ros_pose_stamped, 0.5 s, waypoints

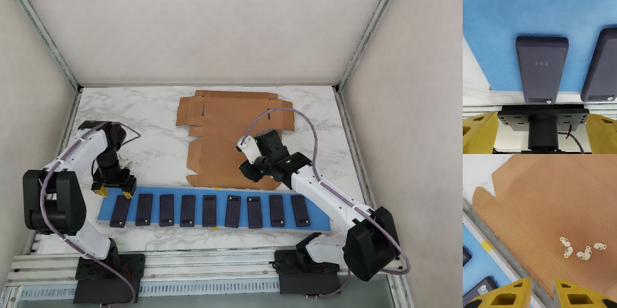R 277 -118 146, 43 41 -80, 69 -73 0, 16. L 200 293 101, -35 3 -94, -9 -100 0, 64. Camera -157 -26 977, 50 -5 -87, -3 -100 4
right_pose: {position: {x: 0.2771, y: -0.1176, z: 0.1459}, orientation: {x: -0.882, y: -0.351, z: -0.292, w: 0.116}}
right_gripper: {position: 0.0156}
left_pose: {position: {x: 0.2003, y: 0.2933, z: 0.1013}, orientation: {x: -0.983, y: 0.043, z: 0.180, w: 0.009}}
left_gripper: {position: 0.0640}

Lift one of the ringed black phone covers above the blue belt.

right_pose: {position: {x: 0.2774, y: -0.1174, z: 0.1460}, orientation: {x: -0.882, y: -0.349, z: -0.295, w: 0.114}}
right_gripper: {position: 0.0145}
left_pose: {position: {x: 0.2104, y: 0.2936, z: 0.0543}, orientation: {x: -0.986, y: 0.042, z: 0.162, w: 0.010}}
left_gripper: {position: 0.0632}
